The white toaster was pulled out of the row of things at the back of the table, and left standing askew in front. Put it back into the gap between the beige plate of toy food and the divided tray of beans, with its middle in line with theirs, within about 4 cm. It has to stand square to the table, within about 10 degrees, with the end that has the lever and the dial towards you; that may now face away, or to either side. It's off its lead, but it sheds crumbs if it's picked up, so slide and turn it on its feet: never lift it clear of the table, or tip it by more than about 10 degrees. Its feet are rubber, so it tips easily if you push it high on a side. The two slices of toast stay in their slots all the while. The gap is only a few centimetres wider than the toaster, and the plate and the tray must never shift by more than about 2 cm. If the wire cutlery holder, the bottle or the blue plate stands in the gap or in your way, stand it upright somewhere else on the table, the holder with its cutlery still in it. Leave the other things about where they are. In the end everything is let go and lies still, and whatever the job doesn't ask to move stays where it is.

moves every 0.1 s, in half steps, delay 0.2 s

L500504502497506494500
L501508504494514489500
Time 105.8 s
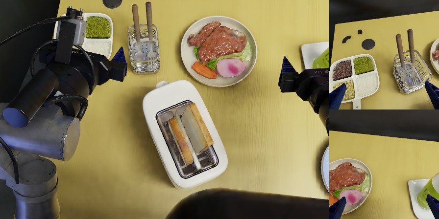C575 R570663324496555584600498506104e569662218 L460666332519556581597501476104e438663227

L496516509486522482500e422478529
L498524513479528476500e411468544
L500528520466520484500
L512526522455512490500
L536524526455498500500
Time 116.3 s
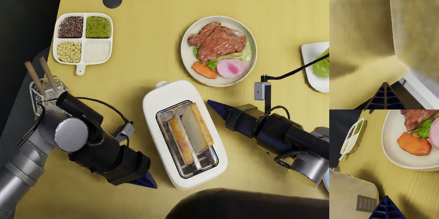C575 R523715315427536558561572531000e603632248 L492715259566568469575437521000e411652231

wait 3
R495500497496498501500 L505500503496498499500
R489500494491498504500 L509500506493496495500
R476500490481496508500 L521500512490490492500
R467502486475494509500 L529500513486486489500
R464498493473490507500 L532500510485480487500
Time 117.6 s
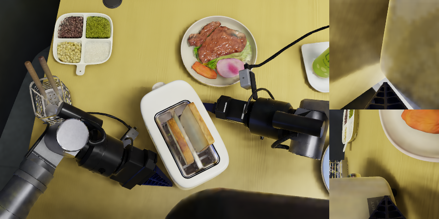C575 R513715313420548536554584507000e592623263 L502715261581554476558434547000e417656226

R458494492466486492500 L535492499497464496500
R457494490466488492500 L535492503497462496500
R457494486468490492500 L536490507499462496500
R458494482468490490500 L536492509499462496500
R461494479469494490500 L535490514501464496500
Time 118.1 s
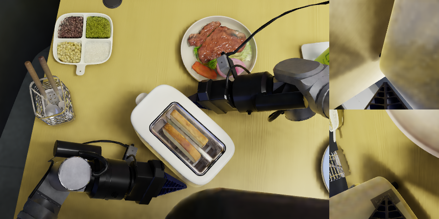C575 R503714312421560511559579484000e578619272 L510715260587550502536435566000e421657207

R463494477471496489500 L533492514501466496500
R474496481478496492500 L523492512502474498500
R481496485487498494500 L514492510500484500500
R500498502491504494500 L501494496500494502500
R510498512491508494500 L493494483500502502500e473488497
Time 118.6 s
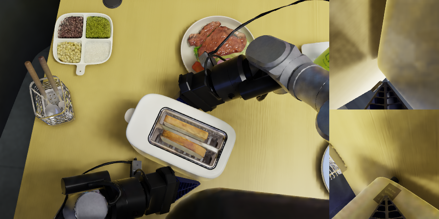C575 R496713310427568493566568468000e566620274 L517714262583549526516434574000e429655193

R516498519493510493500 L490498478501504504500e465488501
R516498521495510495500e509506496 L492498477501506504500
R508496511497504496500e509506496 L497496486
R499494506 L497500496
R496496501
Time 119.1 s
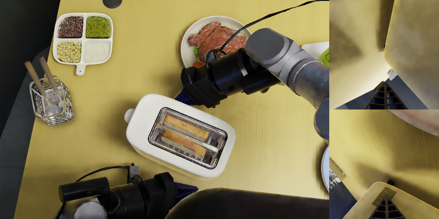C575 R499713312431572493568561460000e565621274 L516713258582551525518434573000e425653191

hold
hold
R518500497499508506519 L485500499501502504500
R536502497500514510519 L471500497503504507500
R571506490501526516532 L442498505507508515500
R593502484502536522521 L420496509510512520500
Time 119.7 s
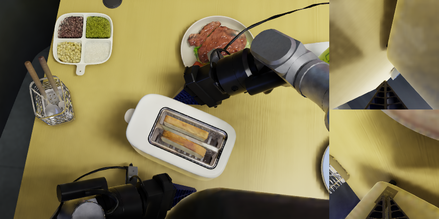C575 R502712313429570496564563457012e571621272 L514713258582552524520434573000e423652191

R612502468497544517533e653510418 L409494524513514524500
R608498457495550515524e642504399 L408492528511516526500
R595490445492554512536 L410488540513516526500
R589492432487556507525 L411486546512516528500
R560490419481554508526 L416486551510516529500
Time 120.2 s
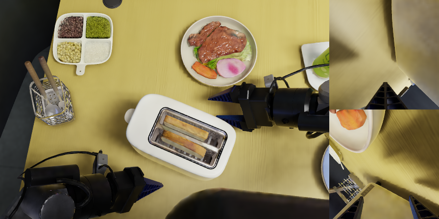C575 R529712308424560526534570438066e604621254 L492713262572566519542435563000e410647196

R542492410477554506515 L423482557511516526500e469490553
R513494408471554508510 L433482564509516525500e477494561
R495498409465552511500 L442482568506514523500
R479498414461548511500 L457488575502512520500
R478500419459546510500 L468494579497512517500
